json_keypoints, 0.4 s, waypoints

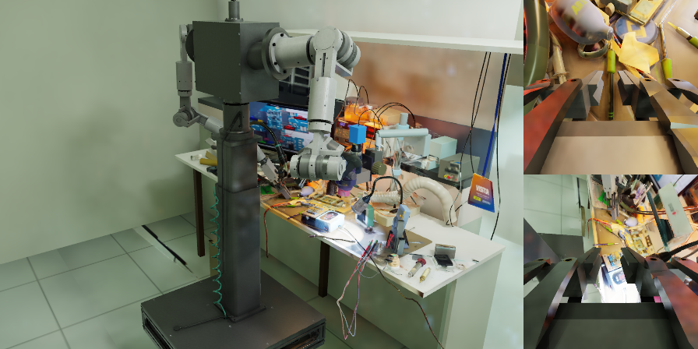R 298 -123 228, 39 59 -71, 92 -15 37, 29. L 461 187 27, 43 -38 -82, -67 -74 -1, 22. Base. Camera -893 -1449 907, 55 76 -34, 81 -59 0
{"right": {"points": [251.2, -193.8, 313.7, 275.3, -119.8, 219.2, 319.9, -127.2, 237.4]}, "left": {"points": [410.0, 232.9, 125.1, 447.4, 171.8, 26.6, 475.4, 202.8, 26.9]}, "base": [0.0, 0.0, 0.000]}

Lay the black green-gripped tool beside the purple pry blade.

{"right": {"points": [251.1, -193.9, 313.6, 274.4, -119.7, 218.8, 320.4, -127.3, 237.5]}, "left": {"points": [411.6, 230.9, 121.2, 449.4, 169.8, 23.0, 476.6, 200.3, 22.9]}}
